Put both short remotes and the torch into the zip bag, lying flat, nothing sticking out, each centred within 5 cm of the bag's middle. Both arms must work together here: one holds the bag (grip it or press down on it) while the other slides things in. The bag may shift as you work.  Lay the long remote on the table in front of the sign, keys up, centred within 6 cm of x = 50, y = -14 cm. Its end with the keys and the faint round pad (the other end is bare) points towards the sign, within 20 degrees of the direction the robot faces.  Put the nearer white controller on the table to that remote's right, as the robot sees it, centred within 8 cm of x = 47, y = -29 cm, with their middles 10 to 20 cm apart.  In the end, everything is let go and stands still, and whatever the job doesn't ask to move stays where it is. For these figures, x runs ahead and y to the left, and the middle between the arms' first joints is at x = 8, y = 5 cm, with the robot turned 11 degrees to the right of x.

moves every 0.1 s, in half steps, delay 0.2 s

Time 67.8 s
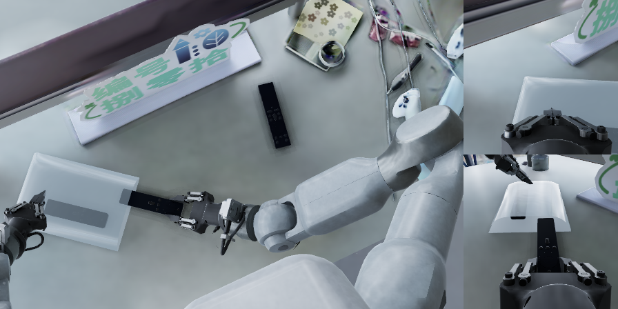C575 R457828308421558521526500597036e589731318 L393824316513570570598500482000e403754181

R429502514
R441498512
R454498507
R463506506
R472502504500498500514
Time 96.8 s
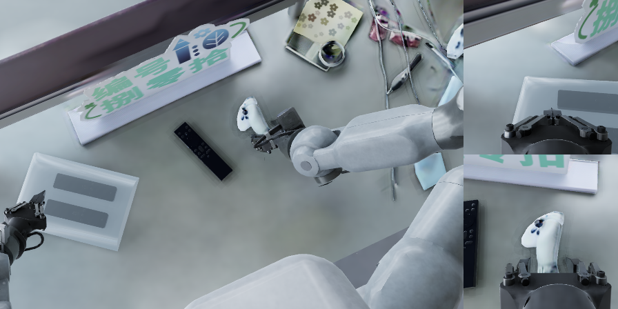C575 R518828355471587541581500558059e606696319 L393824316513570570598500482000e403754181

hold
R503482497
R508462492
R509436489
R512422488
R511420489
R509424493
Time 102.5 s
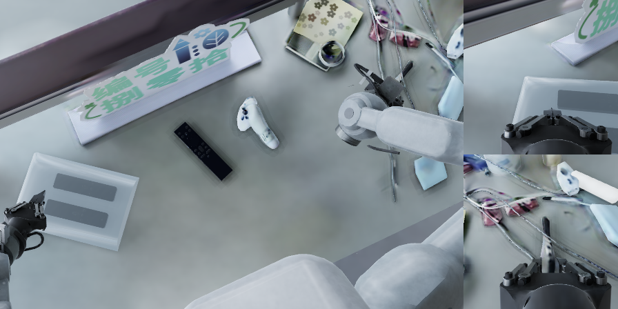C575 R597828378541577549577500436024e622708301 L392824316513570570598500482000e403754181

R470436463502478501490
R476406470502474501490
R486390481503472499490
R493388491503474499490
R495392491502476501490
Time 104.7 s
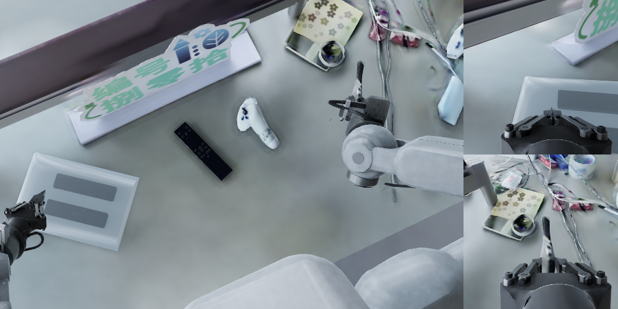C575 R557807363501579561600502495024e628696293 L392824316513570570598500483000e403754181

R284510394499430508490e434540574
R248502342503402503490e405542592
R307498367500428506490e425530570
R344490356502430505490e418518565
R345488322509410499490e400510573
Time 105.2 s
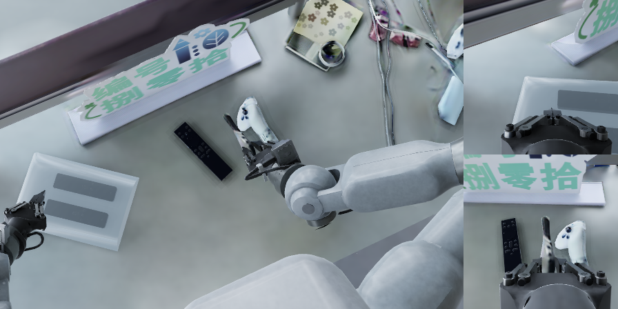C575 R500810334458579546579508560024e611706313 L392824316513570570598500483000e403754181

R354482291509404499490e383506577
R410486336509426499490e402498558
R456494397507456499490e436496534
R484498456503482499490e470500515
R495502485501494498490
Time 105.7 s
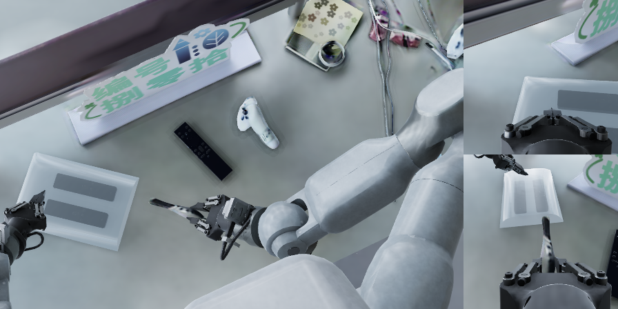C575 R474807297438576518529500596024e593708325 L392824316513570570598500483000e403754181

hold
hold
hold
hold
hold
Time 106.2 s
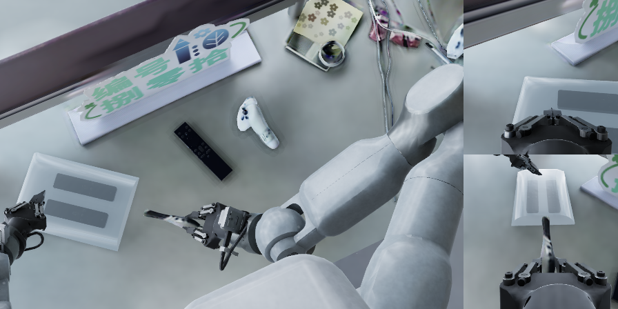C575 R474808295438577517526500596024e588709327 L392824316513570570598500483000e403754181

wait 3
R490522502
R481546505
R474562504
R471564503
R466564503499500502490
R464562504
R448542506
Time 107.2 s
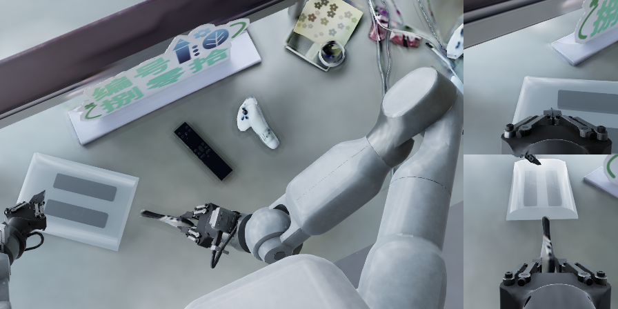C575 R468821298438577518527499596024e580715329 L392824316513570570598500483000e403754181

R433522511
R448504506
R447502508
R437504510
R442498510
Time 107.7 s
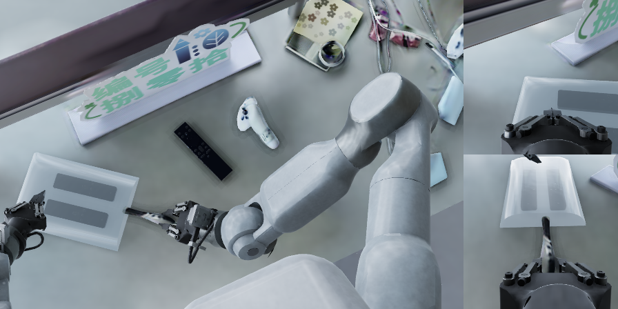C575 R457828300439577517527500596024e569721329 L392824316513570570598500483000e403754181

R442500508
R436506512
R450502510
R466502503
R471506503
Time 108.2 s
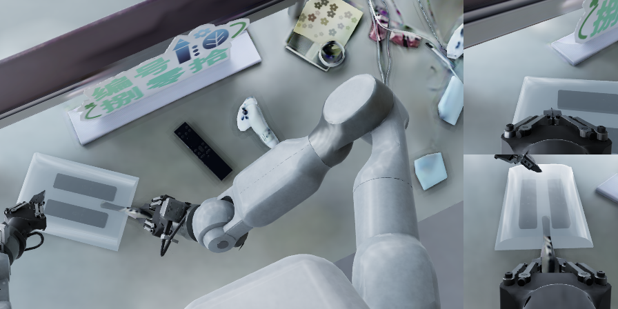C575 R442828304438576518527499596024e559723330 L392824316513570570598500483000e403754181

R478506501500502500514
R492506499498502499513
R502506494498500499511
hold
hold
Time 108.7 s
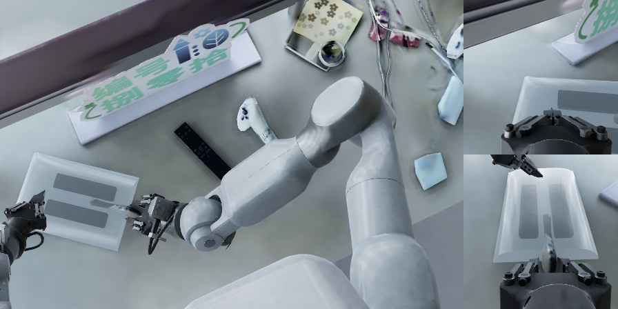C575 R439829304438577518528500596035e556725329 L392824316513570570598500483000e403754181

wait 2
R508500497502500510500
R515498495506500522500
R532508490506498526500
R537512489507498531500
R541514491508500532500
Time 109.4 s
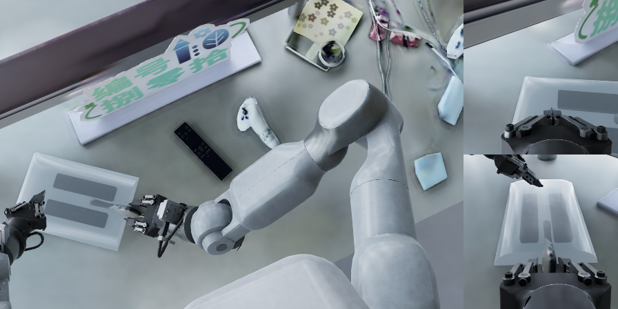C575 R439827304427565520526500596035e560727328 L392824316513570570598500483000e403754181

R542518494508500527500
R530518495505500515500
R522514499503500514500
R514504497505500519500
R523514497505500515500
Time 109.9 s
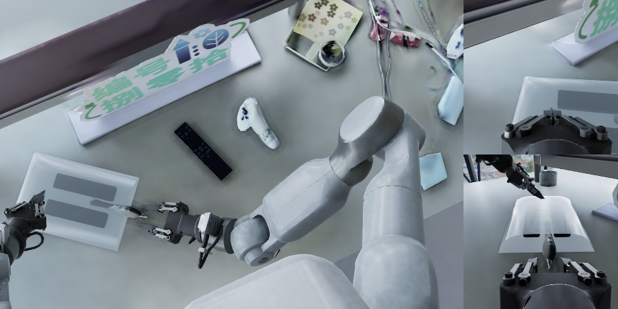C575 R444827302413544523526500597035e570734323 L392824316513570570598500483000e403754181

R519512495504500512500
R513508501
R511508500502500505500
R509500499502500510500e524522480
R513506499504500512500e529528471
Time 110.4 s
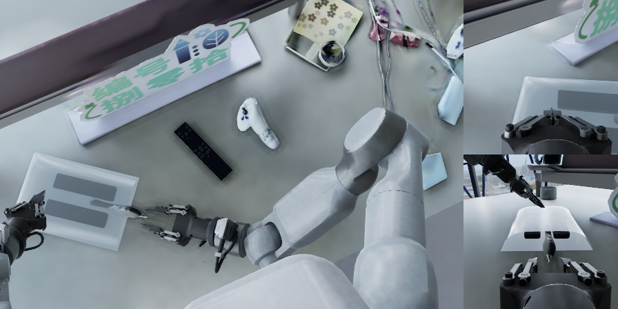C575 R447828302409534523525500597035e572738320 L392824316513570570598500483000e403754181

R514506502502502510500
R510508502501502503473
R503502503500500500473
R500500504500500500482
R500500504
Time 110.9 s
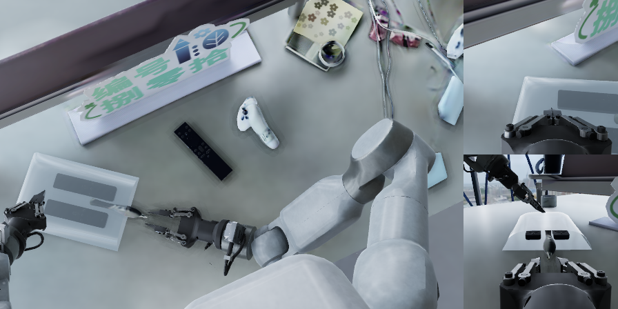C575 R449828301407528524525500597012e576742316 L392824316513570570598500483000e403754181

R500500504
hold
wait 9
R481498505
R461498510
R436496512
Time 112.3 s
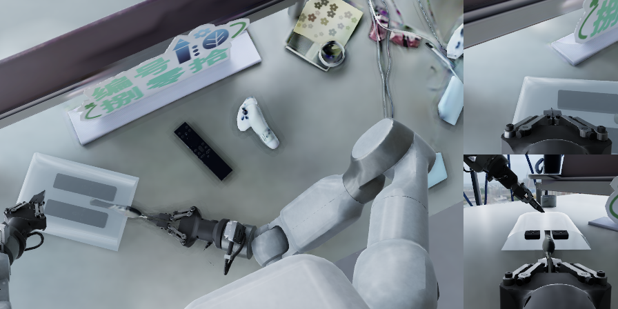C575 R449829302407528524525500597008e574742316 L392824316513570570598500483000e403754181

R425498514e466522492
R447496508e484520487
R452498510 Le486486496
R442504508 Le484484497
R438498509 L503502497
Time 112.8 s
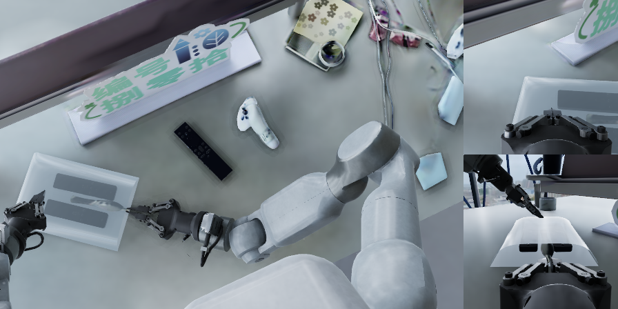C575 R436829306407528524525500597008e568745316 L392824316513570571599499483000e402753181

R448494506
R471498501500498500505e489512491
R486498496e501510492
R500502496
R502504494
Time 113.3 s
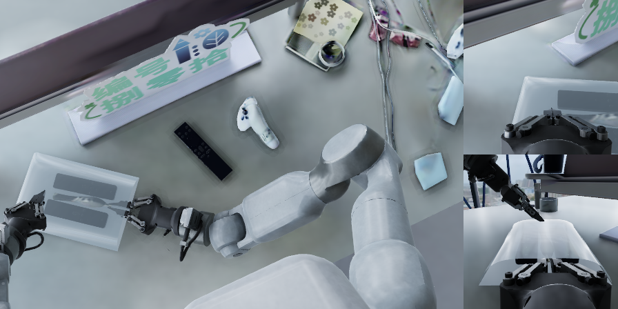C575 R426828308407528524525500597012e563747315 L392824316513570570599500483000e401752181

hold
hold
R527500492
R552500485
R573500481500500500508 L501480492500500500514e481478488
R578498481500500500508 L500458485500500500507e474466478
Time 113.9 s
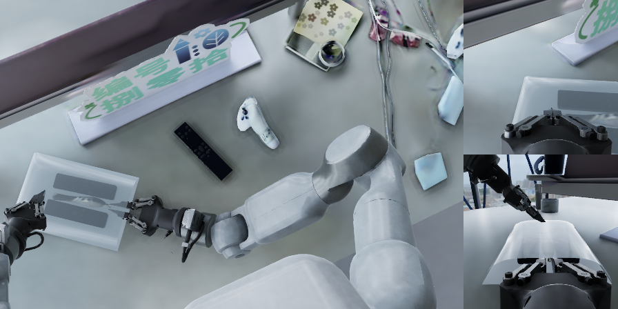C575 R430828307407527524524500597013e567746315 L392824316513570571599500483000e400751180

R571496482498502499506 L499446487502502501505
R565468484498502499519 L499432487504502502516
R562436482498500499517e578460500 L497426477504502502518
R560418486500500500529e584450501 L496424474504502502533
R560414492500502500521 L498430473504502502524e467434465
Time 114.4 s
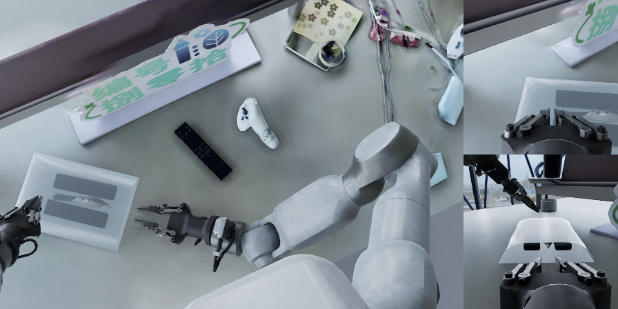C575 R446821301407528523524500597034e581741315 L392813309513571570599499483019e395743174

R556420491500500500528 L499434476504502502532e464428467
R553424492500500500519 L497438475502502501522
R533458499500502500511 L505460489502502501513
R513484501 L502478501
L505490504
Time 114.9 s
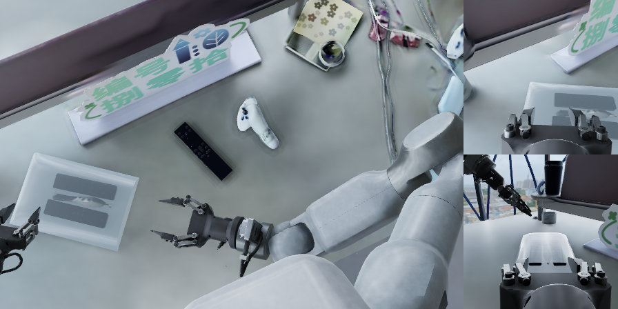C575 R458804299407527524525500597069e596731315 L390801302513570570598499483059e390731167

L502490505
L501490507
L501488507
L502492505
L501494503
hold
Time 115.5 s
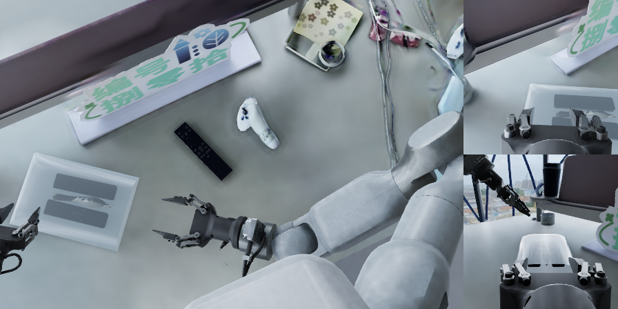C575 R458803299407527524525500597069e597730314 L391800303513570570598500482059e390730166

hold
hold
hold
hold
hold
